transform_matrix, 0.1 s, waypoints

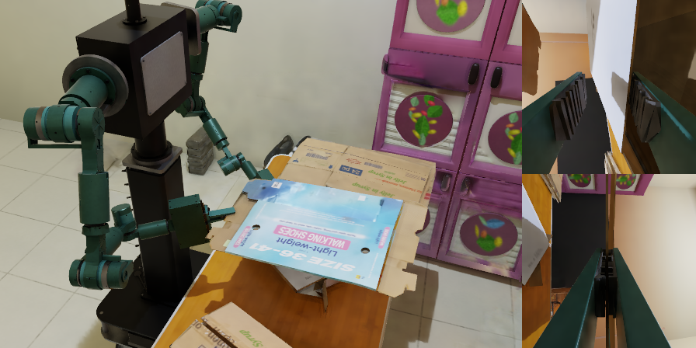R 301 -167 273, 85 51 12, -11 -6 99, 3. L 372 104 71, 75 -61 -27, -22 17 -96, 36. Camera 789 -1239 1211, -29 77 -56, 94 35 0
right matrix: -0.518 -0.108 0.849 0.301 0.856 -0.059 0.514 -0.167 -0.005 0.992 0.123 0.273; gripper: 0.003
left matrix: -0.629 -0.216 0.747 0.372 -0.778 0.167 -0.606 0.104 0.006 -0.962 -0.273 0.071; gripper: 0.036

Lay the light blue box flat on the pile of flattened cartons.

right matrix: -0.525 -0.102 0.845 0.316 0.851 -0.060 0.521 -0.111 -0.003 0.993 0.118 0.259; gripper: 0.000
left matrix: -0.631 -0.206 0.748 0.326 -0.775 0.168 -0.609 0.137 0.000 -0.964 -0.266 0.087
